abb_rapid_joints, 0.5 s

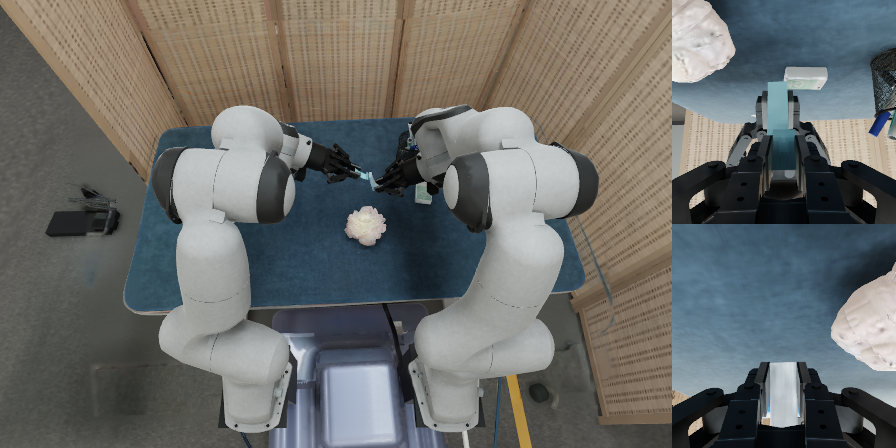R joints -2 19 3 -130 70 129 -4, 519 -101 112, 7 74 -67, -100 10 0, 18. L joints -17 23 9 -120 -78 112 -84, 532 -19 168, -7 -88 -47, 100 -8 1, 16. Camera -148 20 1126, 46 1 -89, 0 -100 -2
T_ROB_R: MoveAbsJ [-1.7,18.8,3.0,-130.4,69.7,129.3,-4.4], vmax, fine, tool0;
T_ROB_R: g_MoveTo 18.1;
T_ROB_L: MoveAbsJ [-16.8,23.2,9.0,-120.2,-77.6,111.7,-84.5], vmax, fine, tool0;
T_ROB_L: g_MoveTo 16.1;

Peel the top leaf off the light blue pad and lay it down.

T_ROB_R: g_MoveTo 0.3;
T_ROB_L: MoveAbsJ [-22.2,17.6,9.5,-121.9,-68.0,122.3,-94.8], vmax, fine, tool0;
